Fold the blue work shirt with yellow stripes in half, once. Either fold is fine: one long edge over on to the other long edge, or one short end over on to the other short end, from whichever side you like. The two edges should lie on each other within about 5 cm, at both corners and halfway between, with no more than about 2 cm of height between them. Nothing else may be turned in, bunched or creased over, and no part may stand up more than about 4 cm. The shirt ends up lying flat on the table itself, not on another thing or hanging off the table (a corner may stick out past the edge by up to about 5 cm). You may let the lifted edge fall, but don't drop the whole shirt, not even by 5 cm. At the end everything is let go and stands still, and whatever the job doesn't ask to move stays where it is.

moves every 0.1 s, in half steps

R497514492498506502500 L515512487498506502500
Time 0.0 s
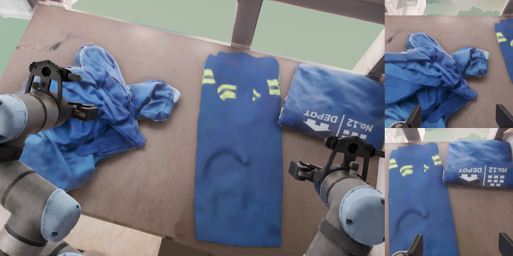C568 R575710309510588547597501477088 L434710347510587548597501478088

R495528484496514504500 L532522473496514504500
R492556471493528509500 L564546447493528509500
R487578457491540513500 L592566425491540513500
R484604445487552515500 L619590403487552517500
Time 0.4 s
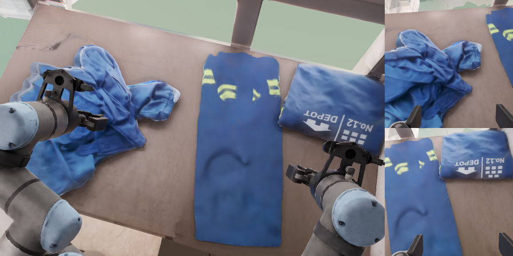C568 R575716306512589543594504467088 L441715341512589545595503468088

R481622435485560519500 L638606387485560519500
R481634431485566519500 L649618376484566521500
R478642429484570521500 L655626372484570523500
R478646429484570521500 L656632370484572523500
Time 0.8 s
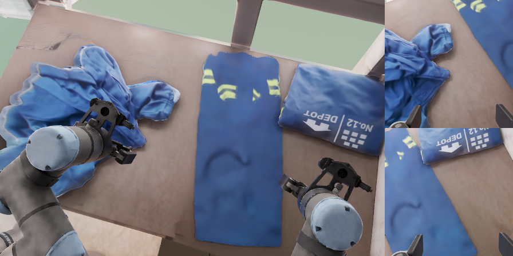C568 R573729299514592535584508446088 L456727329515592536585507447088

R478648429484572521500 L656634368484572523500
R479650431484572521500 L654640368482572523500
R481652433482572521500 L652642368482572523500
R481652437482572521500 L650648370482572523500
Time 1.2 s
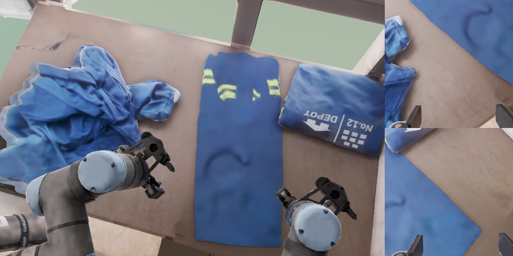C568 R570749290514596523561510421088 L478745312515596524561509422088

R481654439482572521500 L649652372482574525500
R482656443482572521500 L645658376482574525500
R482656445482572521500 L641664379482574523500
R484656449484572521500 L632670386484572523500
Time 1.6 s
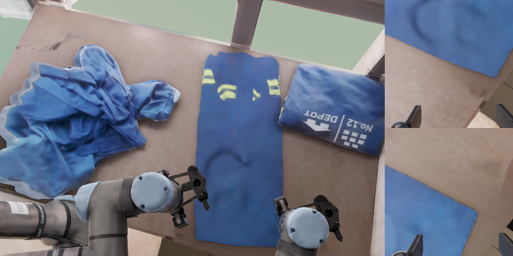C568 R568768283510599512534508406088 L496763298511599512534508406088

R484654453484570521500 L624672390484570523500
R487640461485564519500 L607662405486564521500
R489626467487558517500 L592652417485558519500
R492600475489546515500 L569624436489546515500
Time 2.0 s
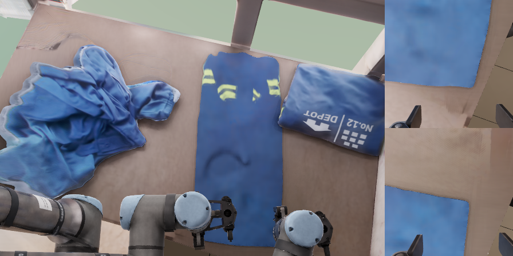C568 R566785278504600503507503400088 L509783286504600504507504400088

R492580481491536513500 L550602452491536511500
R495554488495524508500 L532568469493524509500
R497532492496514504500 L519544481496514504500
R498518496498508502500 L509524489498508502500
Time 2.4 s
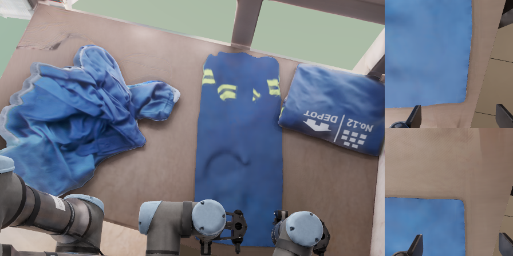C568 R566792276501600500495500400088 L514792282501600501495501400088

R500508498 L506512494
R500504500 L502506498
L500504498
hold
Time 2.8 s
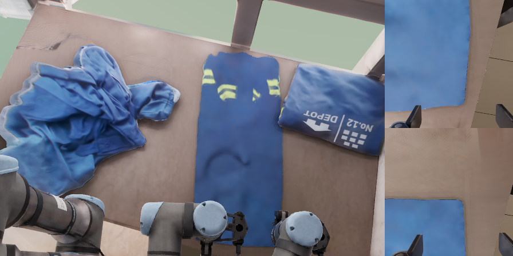C568 R566793276500600500493500400088 L515793281500600500494500400088

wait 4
R500524498 L500524498
R498550496 L500548496
R498580494 L500578494
R498604494 L500602494
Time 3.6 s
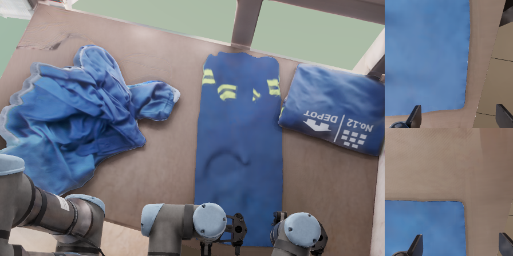C568 R565798276500600500493500400088 L514798280500600500493500400088

R498600494 L498600494
R498592494 L498592496
R500564496 L498566496
R500540496 L498542498
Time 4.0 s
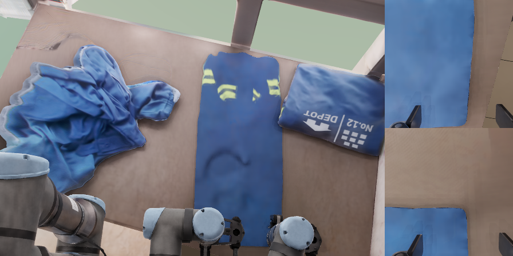C568 R565809276500600500493500400088 L514809280500600500493500400088

R500522498 L500522500
R500510498 L500510500
R500506500 L500504500
hold
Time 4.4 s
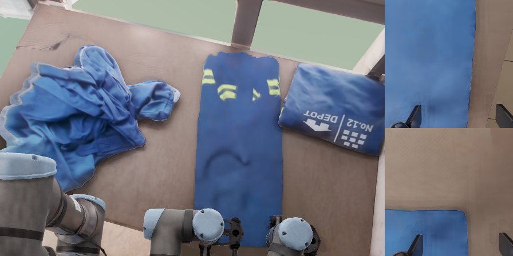C568 R565811275500600500493500400088 L514811280500600500493500400088

hold
hold
hold
hold
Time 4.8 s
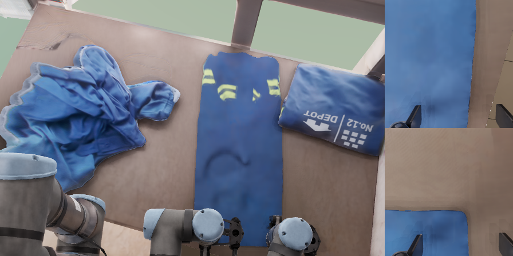C568 R565811275500600500493500400088 L514811280500600500494500400088

R500494500500500500460 L500498500500500500460
R500490500500500500460 L500496500500500500460
R500492500500500500460 L502496500500500500460
R500492502 L502496500
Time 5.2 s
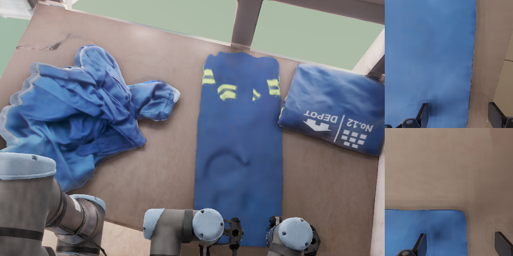C568 R565811275500600500493500400073 L514811280500600500494500400066

R500494502500500500460 L502496500500500500460
R500496502500500500460 L500500500498500500460
R500496502500500500460 L496498502498500502460
R500498502500500500460 L496498502498500502460
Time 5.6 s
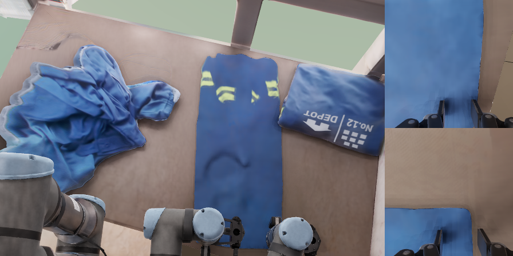C568 R565810275500600500493500400040 L515810280501600500494500400031

R500498500500500500460 L494500500498500502466
R500500498500500500466 L492496505500500502474
R500502496500500500481 L494500504500500502489
R500496494500500500491 L494500502500500500489
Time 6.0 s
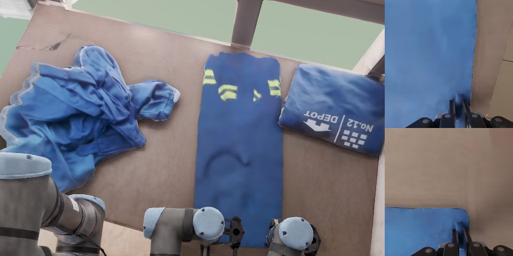C568 R565810275500600500494500400010 L514809280500600500494500400011

R500498496500500500491 L496500502500500500489
R500498496500500500491 L496500502
R500500496 L496502502
R500502496 L496502502
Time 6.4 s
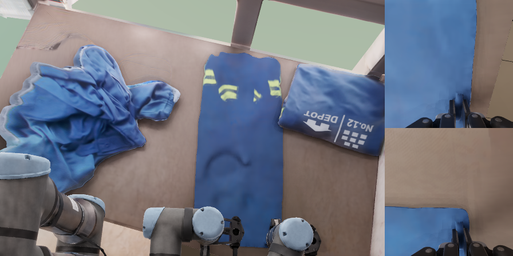C568 R565809275500600500494500400010 L514809280501600500493500400011

R502502496 L496502502
R502502496
R502502496
R502502496
R502504496
R502504496
R502484496 L498484502
R502466498 L498466502
R502428500 L498428504
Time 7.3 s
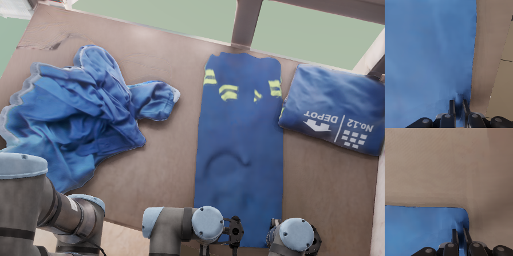C568 R565808275500600500494500400010 L514808280501600500493500400012

R502398502 L500396506
R503356508 L501356510
R503326512 L501326514
R502304524 L500304526
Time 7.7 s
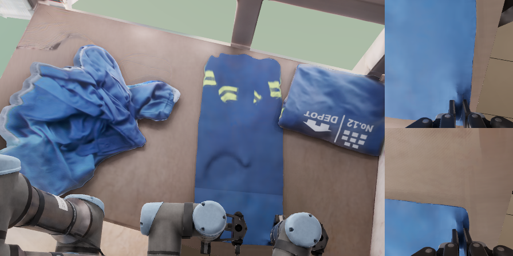C568 R565792276500600500494500400010 L514792281500600500494500400012

R501290534 L499290536
R496286552 L494286555
R491288569 L489286569
R487300595 L485298595
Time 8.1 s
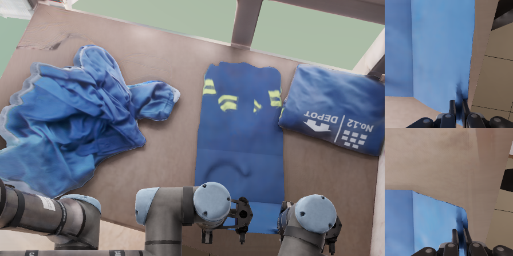C568 R565767282500600500494500400009 L514767287500600500494500400010

R485314618 L483310616
R483336646 L483332644
R483356668 L483352664
R484384688 L484378686
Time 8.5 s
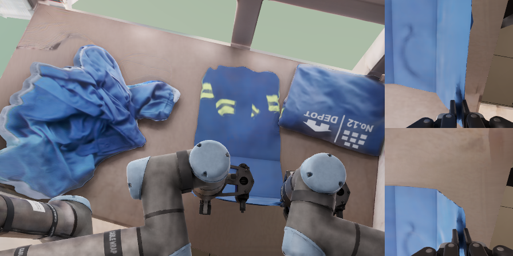C568 R563746298500600500494500400009 L512746303500600500494500400010

R486404702 L485398700
R490424711 L490418709
R495438719 L495432717
R501456723 L501452721
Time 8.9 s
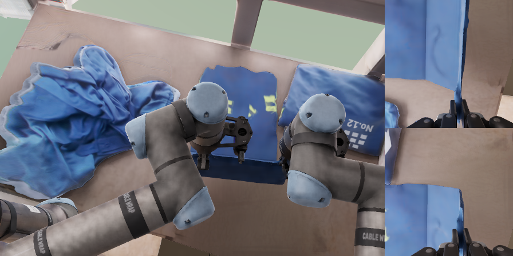C568 R562735323500600500494500400009 L511735327500600500494500400009

R507472726 L505466724
R512488728 L510482728
R514498730 L512494730
R516510729 L514504730
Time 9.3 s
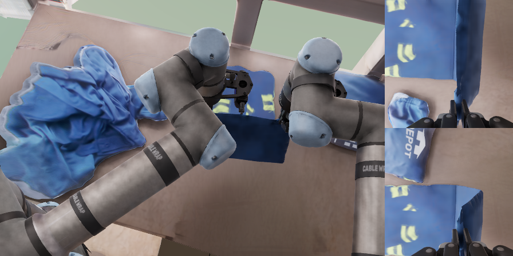C568 R563732350500600500494500400009 L512732354500600500494500400009

R516518729 L516514729
R517540723 L515536723
R517562717 L515556719
R516592705 L514588706
